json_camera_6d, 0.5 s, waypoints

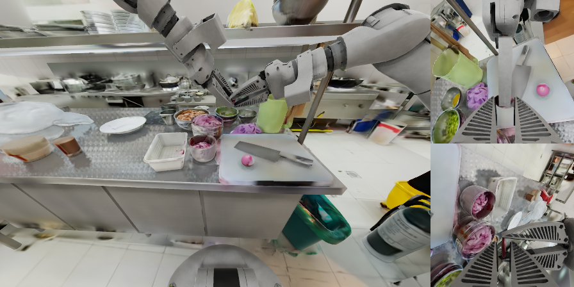R 69 -149 432, -80 19 57, -58 -49 -65, 23. L 52 -152 431, 63 48 61, -15 85 -51, 34. Base. Camera 1209, -2 -84 -54
{"right": {"position": [0.069, -0.149, 0.432], "rotation": [-0.154, 0.852, -0.500, -0.580, -0.488, -0.652], "gripper": 0.023}, "left": {"position": [0.052, -0.152, 0.431], "rotation": [0.759, -0.228, -0.610, -0.152, 0.849, -0.506], "gripper": 0.034}, "base": [0.000, 0.000, 0.000]}

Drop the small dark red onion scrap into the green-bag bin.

{"right": {"position": [0.067, -0.148, 0.433], "rotation": [-0.156, 0.849, -0.505, -0.576, -0.493, -0.652], "gripper": 0.009}, "left": {"position": [0.052, -0.152, 0.432], "rotation": [0.759, -0.224, -0.611, -0.154, 0.850, -0.503], "gripper": 0.030}, "base": [0.000, 0.000, -0.001]}
